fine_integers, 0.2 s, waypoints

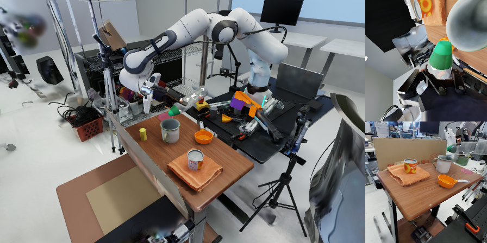R 526 -29 160, -53 78 -33, -20 -50 -84, 59. Camera 1000 608 642, -48 -66 -58, -81 59 0
52635,-2936,15978,-19726,-1325,7060,5926

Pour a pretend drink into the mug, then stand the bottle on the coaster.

52633,-2964,15978,-19725,-1314,7052,1981
